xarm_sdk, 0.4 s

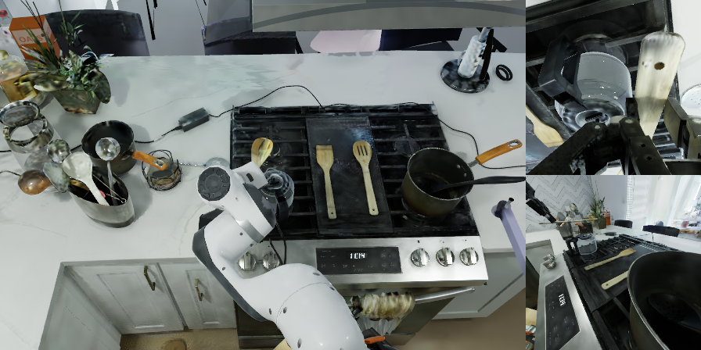R 420 -183 210, 26 -40 -88, 83 55 -1, 23. Camera -94 198 1206, 44 -39 -81, -66 -75 0
arm.set_servo_cartesian([419.8, -183.2, 210.1, -179.6, 28.2, 123.8])
arm.set_gripper_position(236)

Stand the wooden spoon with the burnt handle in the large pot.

arm.set_servo_cartesian([367.1, -225.4, 215.8, -179.8, 25.1, 120.7])
arm.set_gripper_position(3)
